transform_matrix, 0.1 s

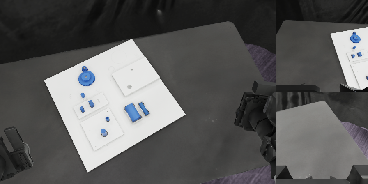R 286 -377 130, 69 -33 -65, -43 -90 1, 37. L 338 258 217, 75 3 -66, 3 -100 -1, 72. Camera 159 -2 780, 40 -13 -91, -29 -96 1
right matrix: 0.585 -0.428 0.689 0.286 -0.272 -0.904 -0.330 -0.377 0.764 0.006 -0.645 0.130; gripper: 0.037
left matrix: 0.662 0.031 0.749 0.338 0.015 -0.999 0.029 0.258 0.749 -0.008 -0.662 0.217; gripper: 0.072

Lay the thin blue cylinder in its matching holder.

right matrix: 0.585 -0.427 0.689 0.286 -0.271 -0.904 -0.330 -0.377 0.764 0.006 -0.645 0.130; gripper: 0.038
left matrix: 0.688 0.017 0.725 0.337 0.023 -1.000 0.001 0.255 0.725 0.016 -0.688 0.214; gripper: 0.074
